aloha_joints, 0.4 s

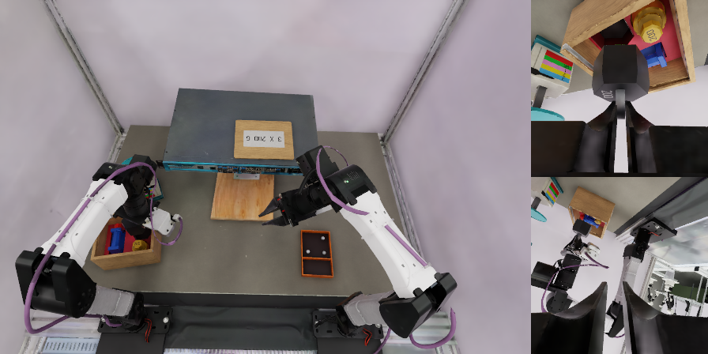R joints 32 78 90 -77 -26 99, 191 -62 309, 7 58 -81, -86 -37 -34, 18. L joints -9 81 72 -80 -11 99, 251 337 176, 4 18 -98, -95 32 2, 9. Camera -140 -46 964, 57 -1 -82, 2 -100 3
[-0.165, 1.418, 1.264, -1.398, -0.198, 1.736, 0.10, 0.563, 1.364, 1.569, -1.339, -0.458, 1.728, 0.20]

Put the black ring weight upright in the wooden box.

[-0.169, 1.435, 1.253, -1.338, -0.267, 1.753, 0.00, 0.563, 1.364, 1.569, -1.339, -0.458, 1.728, 0.20]
